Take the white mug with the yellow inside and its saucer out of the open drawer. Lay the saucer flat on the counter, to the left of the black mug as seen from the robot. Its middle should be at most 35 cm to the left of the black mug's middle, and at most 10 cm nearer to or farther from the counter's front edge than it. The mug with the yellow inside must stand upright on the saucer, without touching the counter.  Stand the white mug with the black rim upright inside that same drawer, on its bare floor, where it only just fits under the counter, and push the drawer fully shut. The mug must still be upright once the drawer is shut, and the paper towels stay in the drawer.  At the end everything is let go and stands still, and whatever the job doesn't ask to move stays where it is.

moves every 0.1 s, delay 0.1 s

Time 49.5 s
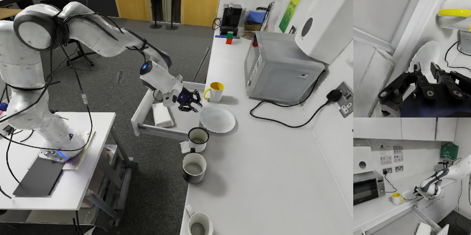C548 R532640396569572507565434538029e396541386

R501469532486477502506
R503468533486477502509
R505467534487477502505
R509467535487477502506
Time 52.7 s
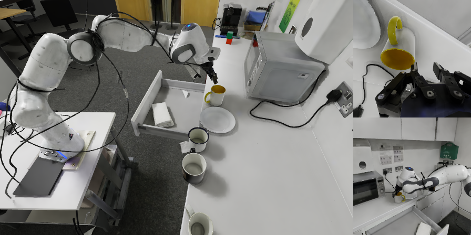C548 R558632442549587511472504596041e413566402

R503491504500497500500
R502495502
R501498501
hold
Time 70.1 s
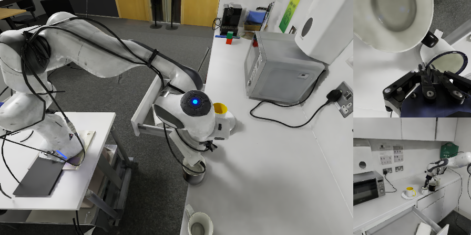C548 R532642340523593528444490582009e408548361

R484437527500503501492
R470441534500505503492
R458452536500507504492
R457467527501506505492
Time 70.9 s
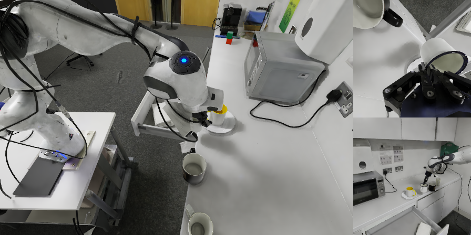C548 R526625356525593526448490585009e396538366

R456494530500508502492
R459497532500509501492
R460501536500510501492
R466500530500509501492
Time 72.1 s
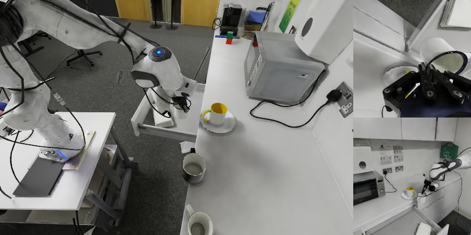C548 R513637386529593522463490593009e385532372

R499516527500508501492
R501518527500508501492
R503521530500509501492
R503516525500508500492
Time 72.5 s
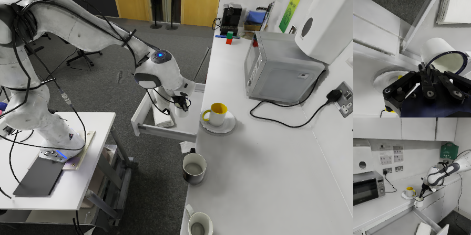C548 R513644395529593520468490594009e389534376

R505519525500507500492
R507521525500507500492
R509525527501508500492
R508519522501507500492
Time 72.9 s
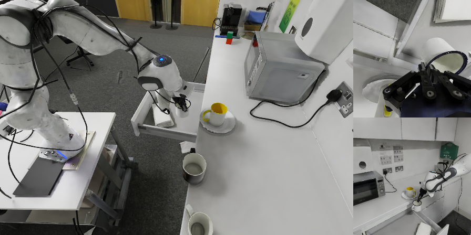C548 R514653402530594518473490596009e393538380

R509523519501506500492
R509527515501505500492
R510532514501505500492
R509524511501504500492
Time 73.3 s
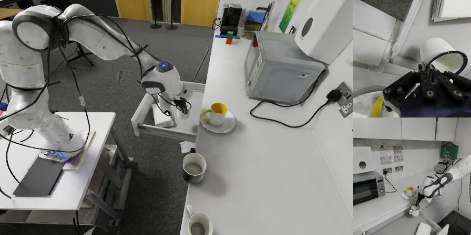C548 R515664407530594517476491597009e399543384

R510527509501504500492e519517503
R510529506502503500492
R510530504502503500492
R509521502502503500492
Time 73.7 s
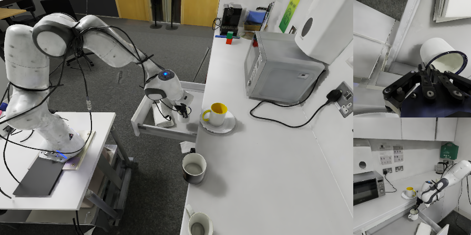C548 R516675410530594516477491597009e405548386

R508518503
R508514504
R507511505
R506507504
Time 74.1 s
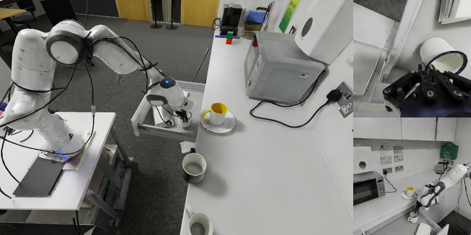C548 R517685410530594516479490597009e411554386

R506504503
R505502502
R505500502
R505499502
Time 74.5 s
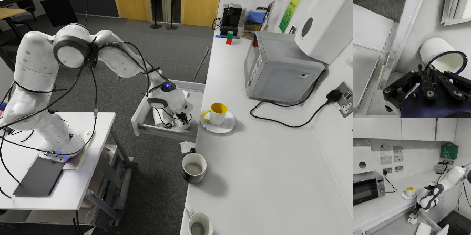C548 R518690410530594516480490597009e413557386

R505499502
R504501503
R503503502
R502503502
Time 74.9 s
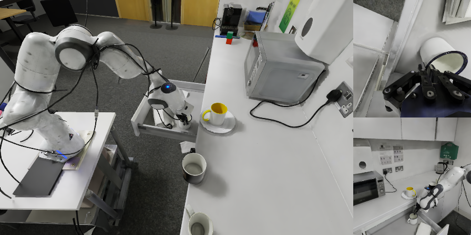C548 R518690410531594517480489597009e414558386

R501503502
R501502502
R500502501
R500502501
R500502501
R500502501
R500502501
R500501501499499500534
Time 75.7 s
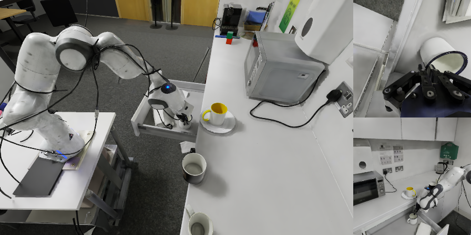C548 R519690410531594517480489597009e414558386

R500500500499499500534
R500499500499499500533
R501496501500499500524
R501482501500499499514
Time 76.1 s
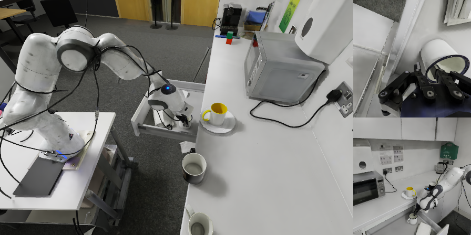C548 R518692410530594516480490597038e414558386

R500469501500499499505
R494447502500500500500
R487427502
R471429508500502503495
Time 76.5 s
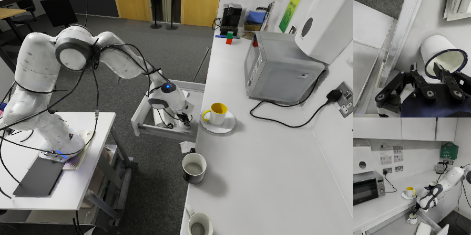C548 R520687410533593517479490597043e413557386

R455440514500504506495
R443454517500506508495
R448470512499506507500
R447477511499506507495
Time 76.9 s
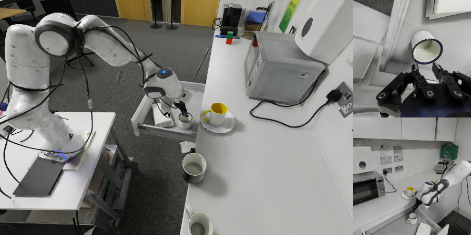C548 R515672416533593517480490598037e403547388

R446480511499507508495
R443480513500508508500
R450481510500507507500
R449480511500507507494
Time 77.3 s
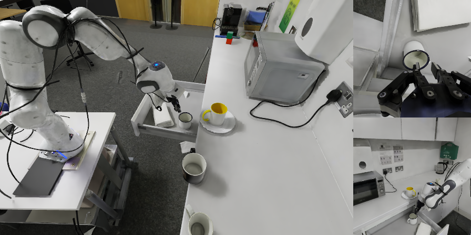C548 R503670423530594514486489598032e395542391

R447479511500507508494
R444479514500508508495
R451480510500507507500
R449481511500507507495
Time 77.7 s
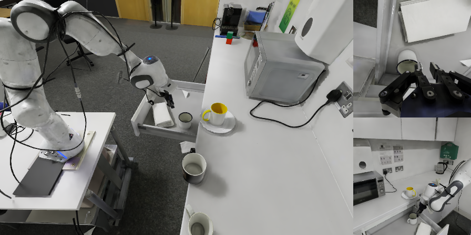C548 R493667429527595513490489599026e389538391

R447482510500508507495
R444482512500508508495
R451483509500507507500
R450484509500507507495
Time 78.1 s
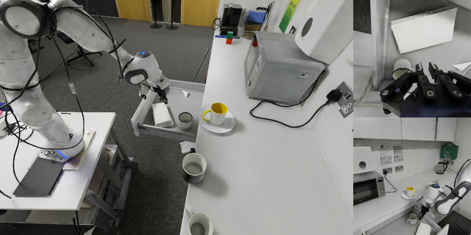C548 R483665435524596512495489599021e383535391

R449485509499508507495
R445486511499509508500
R452486507499508507500
R451487507499508507495
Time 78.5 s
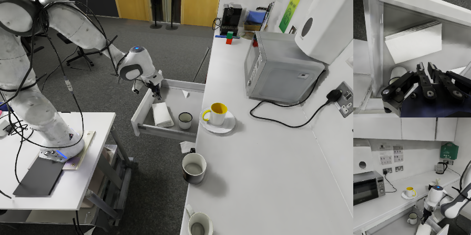C548 R473664441521597511500489599016e378533390

R450487507499508506495
R446488509499509507500
R453488506499508506500
R452489506499508506500
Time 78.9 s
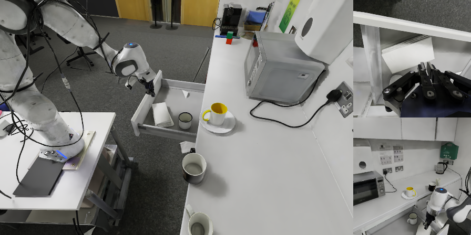C548 R462663447518598510505489599011e374531388

R451490507499508506500
R447490510498509507500
R454490506498508506500
R454494507498508506490
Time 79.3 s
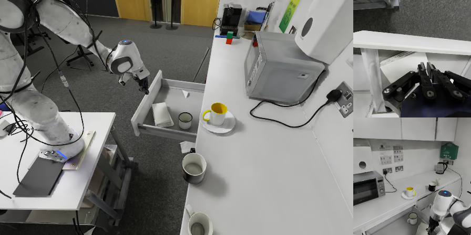C548 R451663454515598510510489599011e371530388

R454497506498508506490
R450501508498509506492
R458500504498508505500
R468511500498507505500
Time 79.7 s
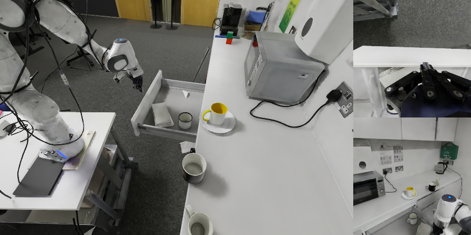C548 R439665461511599509516489598001e369530389

R479521496498506504500
R486529494498506504499
R490531497499506503499
R494528497499505502499
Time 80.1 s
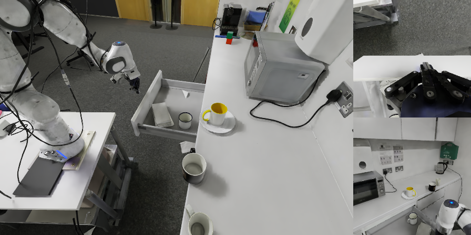C548 R435671461509599508519491598001e370531392

R498523497499503501499
R501516496
R503511497
R503507498
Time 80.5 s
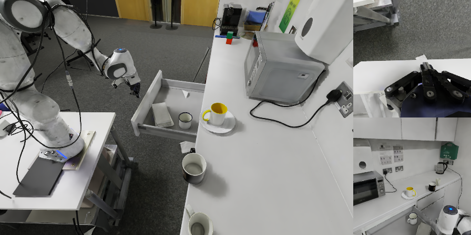C548 R434679461508599507521492597001e372534398

R503505498
R503505498
R503505498
R503504497
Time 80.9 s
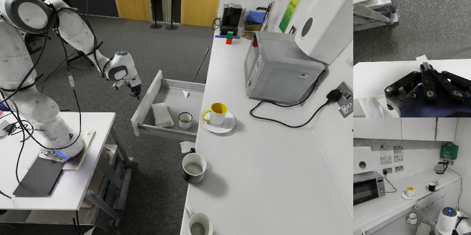C548 R435682460508599507521492597001e374536400

R502501498
R501498498
R500496498
R500495498
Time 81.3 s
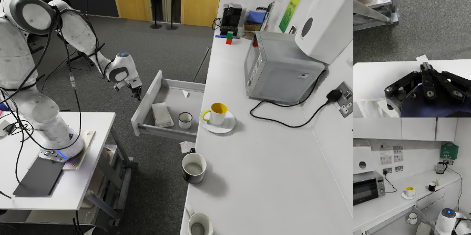C548 R435684460508599506521492597001e375537402

R500495498
R499495498
R499495498
R498495498
